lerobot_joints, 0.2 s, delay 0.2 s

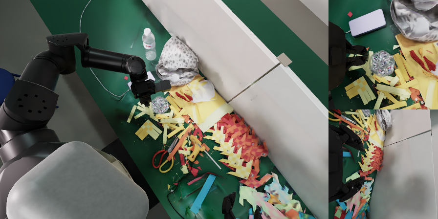R joints 18 -8 -27 -153 18 71 60, 381 -333 241, 78 23 -58, 28 -96 -1, 92. L joints -38 56 -60 -99 116 66 56, 308 260 13, -1 0 -100, -35 -94 0, 0. Camera 233 -11 940, 14 19 -97, 81 -58 0
{"right_j1.pos": 17.6, "right_j2.pos": -8.0, "right_j3.pos": -27.3, "right_j4.pos": -152.6, "right_j5.pos": 18.0, "right_j6.pos": 71.4, "right_j7.pos": 60.3, "right_grip.pos": 100, "left_j1.pos": -38.2, "left_j2.pos": 56.1, "left_j3.pos": -59.9, "left_j4.pos": -99.1, "left_j5.pos": 116.2, "left_j6.pos": 65.9, "left_j7.pos": 55.7, "left_grip.pos": 0}

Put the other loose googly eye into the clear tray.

{"right_j1.pos": 17.6, "right_j2.pos": -8.0, "right_j3.pos": -27.3, "right_j4.pos": -152.6, "right_j5.pos": 18.0, "right_j6.pos": 71.4, "right_j7.pos": 60.3, "right_grip.pos": 100, "left_j1.pos": -39.0, "left_j2.pos": 54.5, "left_j3.pos": -60.1, "left_j4.pos": -97.3, "left_j5.pos": 116.1, "left_j6.pos": 66.3, "left_j7.pos": 55.9, "left_grip.pos": 0}
